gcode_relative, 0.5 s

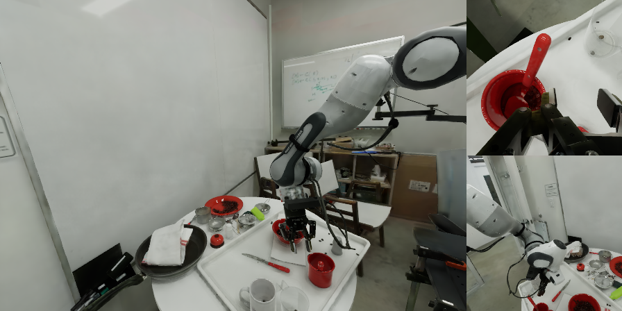R 519 -17 147, -31 38 -87, 78 62 0, 44. Camera 392 565 649, 54 -80 -25, -84 -55 -6

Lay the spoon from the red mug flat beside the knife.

G91 G1 X-30.4 Y-22.8 Z4.3 A9.3 B5.4 C-15.6 S44.3
